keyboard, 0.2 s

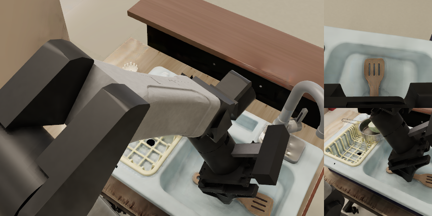R 123 582 238, 54 79 -28, -43 -3 -90, 38. Camera 629, 0 80 59, 100 0 0

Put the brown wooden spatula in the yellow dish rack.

> d1 f6 z2
